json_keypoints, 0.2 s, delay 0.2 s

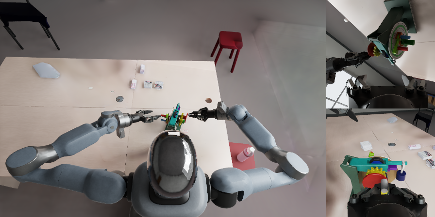R 481 -149 191, 25 80 -55, 96 -29 0, 15. L 429 68 290, 46 -78 -42, 64 62 -45, 80. Camera -116 27 1247, 52 0 -85, 2 -100 1
{"right": {"points": [451.6, -245.3, 257.2, 464.2, -144.3, 191.4, 497.9, -154.6, 191.4]}, "left": {"points": [373.9, 161.8, 340.6, 460.9, 98.7, 267.6, 397.1, 37.0, 312.9]}}

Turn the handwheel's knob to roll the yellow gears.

{"right": {"points": [446.0, -242.8, 264.0, 465.6, -143.4, 198.8, 484.7, -149.2, 198.8]}, "left": {"points": [373.9, 161.8, 340.6, 460.8, 98.7, 267.5, 397.2, 37.0, 313.0]}}
